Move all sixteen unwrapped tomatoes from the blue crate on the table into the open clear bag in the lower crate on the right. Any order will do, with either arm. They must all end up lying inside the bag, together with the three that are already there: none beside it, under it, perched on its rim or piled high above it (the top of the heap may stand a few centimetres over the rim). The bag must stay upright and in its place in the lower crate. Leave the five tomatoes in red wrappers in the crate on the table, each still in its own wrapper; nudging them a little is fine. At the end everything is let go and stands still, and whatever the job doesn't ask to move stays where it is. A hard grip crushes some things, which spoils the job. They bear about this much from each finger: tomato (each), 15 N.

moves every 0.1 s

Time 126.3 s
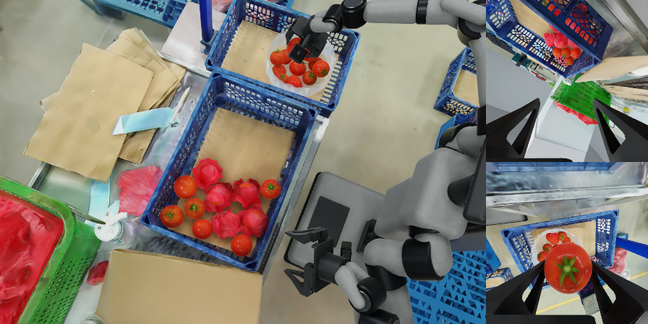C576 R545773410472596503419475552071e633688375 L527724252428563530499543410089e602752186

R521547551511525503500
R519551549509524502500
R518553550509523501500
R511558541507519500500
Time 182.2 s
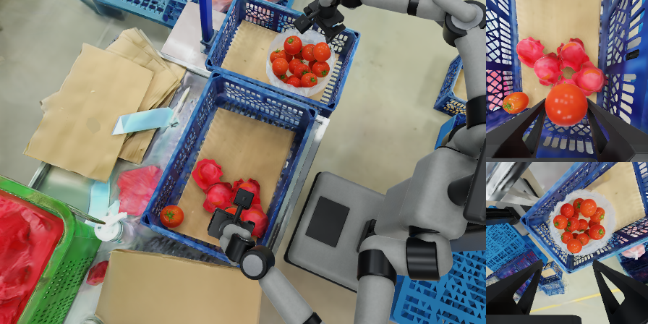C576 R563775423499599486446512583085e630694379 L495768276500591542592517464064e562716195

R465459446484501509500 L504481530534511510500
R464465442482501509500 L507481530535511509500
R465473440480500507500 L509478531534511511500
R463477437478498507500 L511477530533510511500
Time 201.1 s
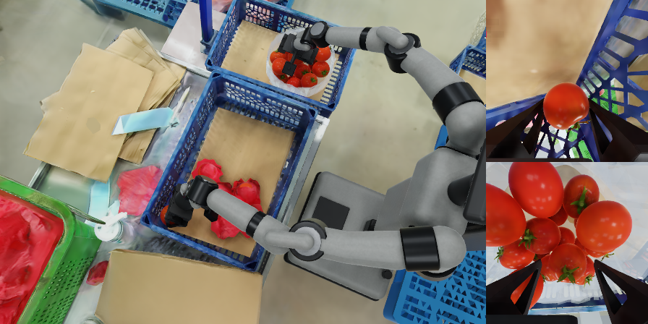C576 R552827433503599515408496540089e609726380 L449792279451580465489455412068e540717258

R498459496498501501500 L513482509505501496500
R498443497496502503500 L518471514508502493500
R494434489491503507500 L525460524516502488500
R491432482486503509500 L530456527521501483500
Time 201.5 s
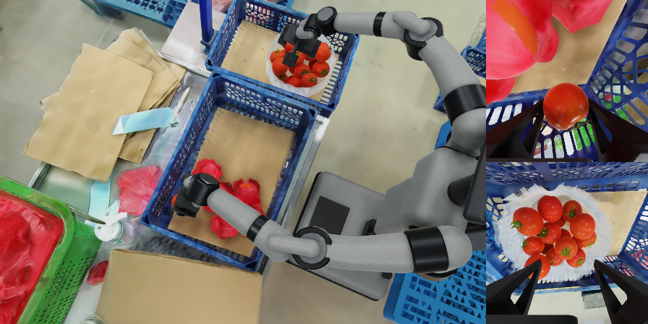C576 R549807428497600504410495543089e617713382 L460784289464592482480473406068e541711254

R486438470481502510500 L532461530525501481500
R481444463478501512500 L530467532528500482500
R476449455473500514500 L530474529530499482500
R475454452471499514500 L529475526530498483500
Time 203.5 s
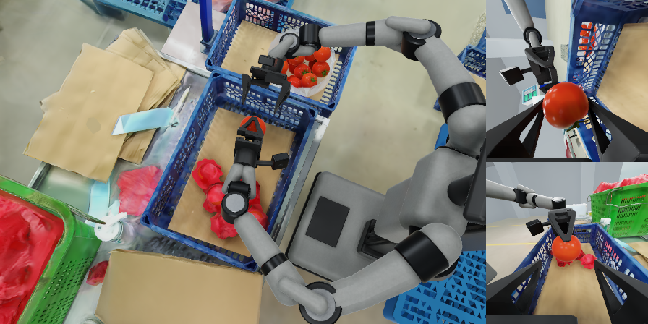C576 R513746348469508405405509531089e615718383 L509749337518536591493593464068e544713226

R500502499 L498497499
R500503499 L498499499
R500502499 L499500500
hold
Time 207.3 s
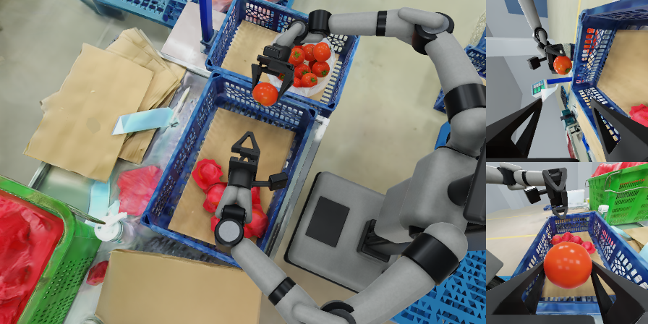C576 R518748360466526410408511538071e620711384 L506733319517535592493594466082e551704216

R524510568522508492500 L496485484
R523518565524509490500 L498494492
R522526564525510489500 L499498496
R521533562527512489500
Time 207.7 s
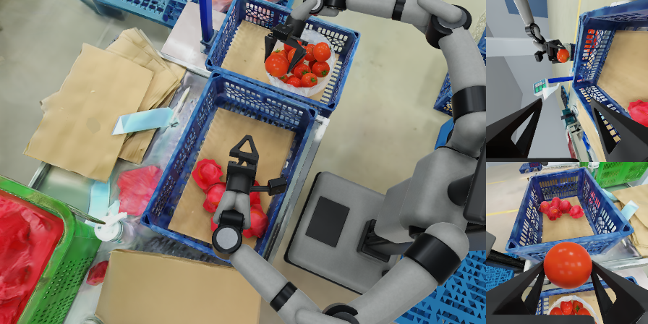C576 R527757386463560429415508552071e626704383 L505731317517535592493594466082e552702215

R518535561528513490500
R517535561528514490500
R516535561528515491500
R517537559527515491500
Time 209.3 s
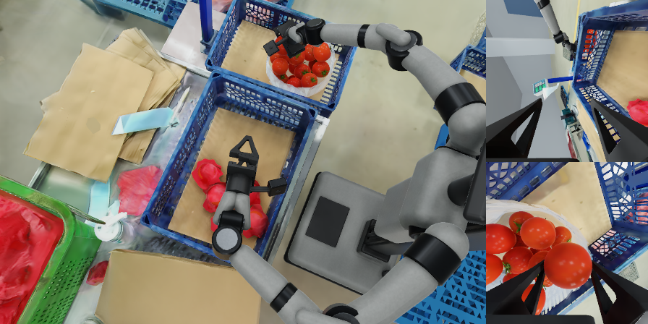C576 R539818439481596522449471581071e607724379 L505731316517536592492593465082e552702215

R496517500
R497510499
R499505499
hold
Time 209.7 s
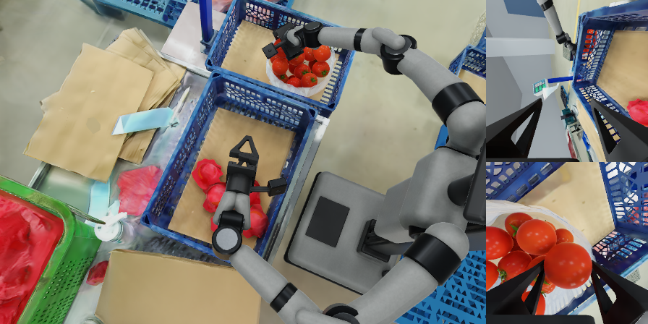C576 R538821439480596522449471581071e605727378 L505731316517536592492593465082e552702215

hold
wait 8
R500499500500500500514
R500498499500500500513
R501492498500500500509
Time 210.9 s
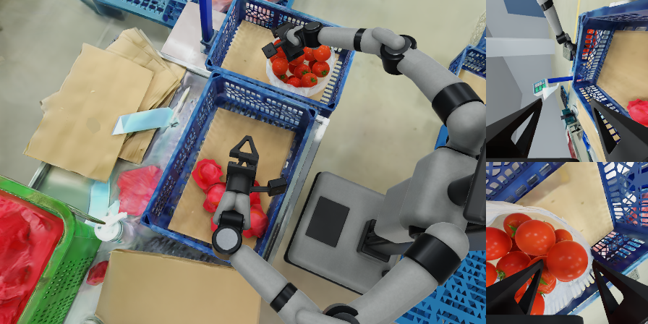C576 R537821439480595522449470581083e605726378 L505731316517536592492593465082e552702215

R503486498
R510472495498500499500
R518461494497499498500
R526450493
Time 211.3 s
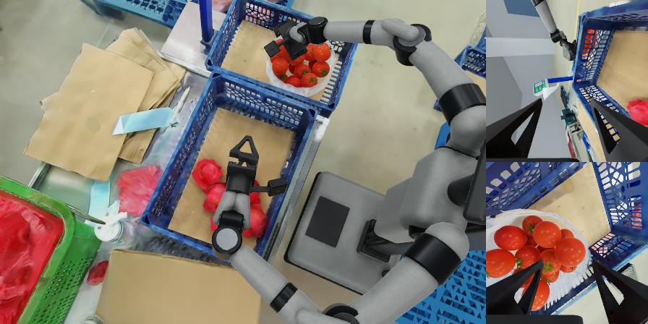C576 R540810434479596519446473580083e612717381 L505731316517536592492593465082e552702215

R531446492500502500500
R530453493502503500500
R527460497504503501500
R519474498503502500500
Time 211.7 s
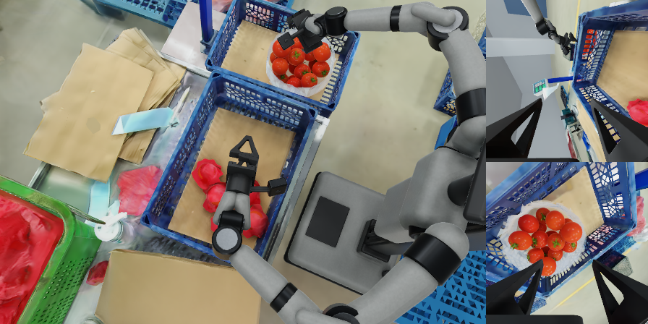C576 R549792431479595522448470580083e625703382 L505731316517536592492593465082e552702215

R514485498
R509494499
R507502497
R506503499
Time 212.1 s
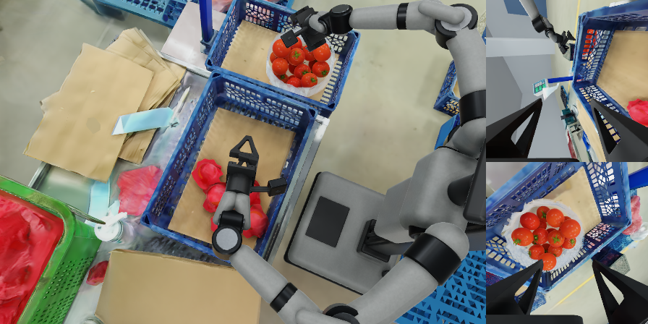C576 R550789431478595523448469580083e628700381 L505731316517536592492593465082e552702215

R506503499
R506503499
R506503499
R504502499
R502501499
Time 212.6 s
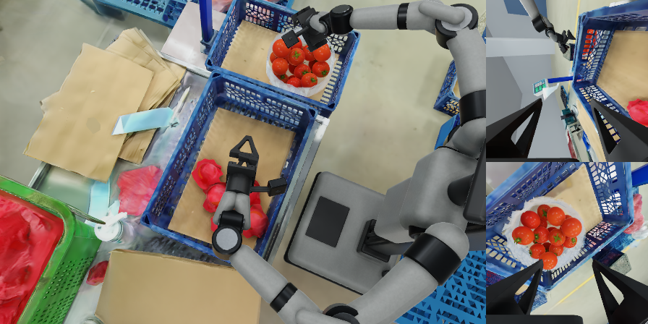C576 R551790431479595523449469580083e628700381 L505731316517536592492593465082e552702215

hold
hold
hold
hold
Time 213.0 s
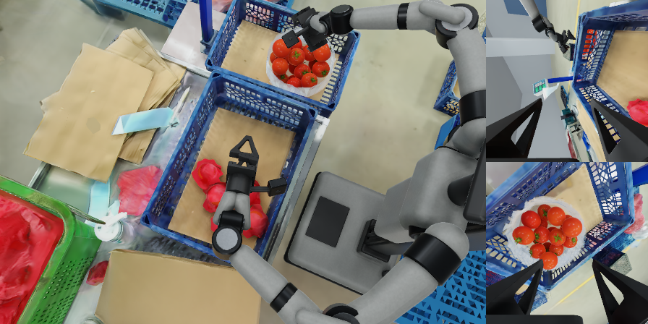C576 R552790431480595523449470580083e628700381 L505731316517536592492593465082e552702215

hold
hold
hold
hold
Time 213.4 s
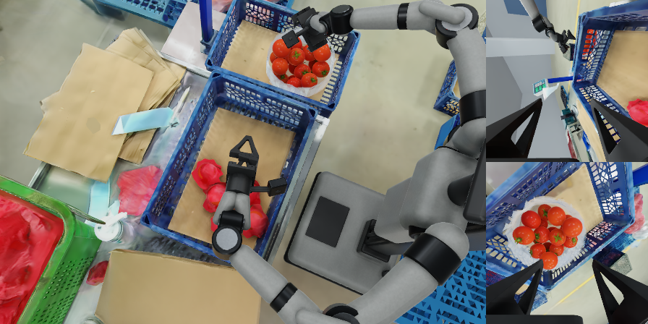C576 R552790431480595523449470580083e628700381 L505731316517536592492593465082e552702215

hold
hold
hold
hold
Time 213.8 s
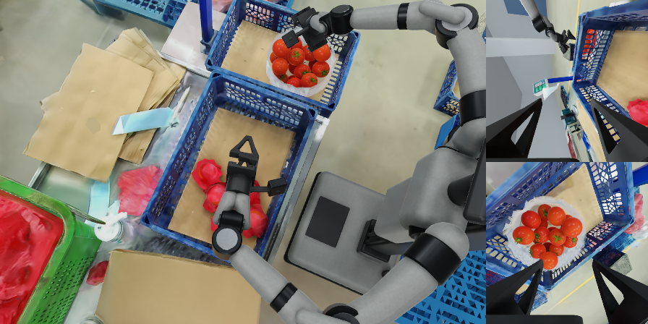C576 R552790431480595523449470580083e628700381 L505731316517536592492593465082e552702215

done
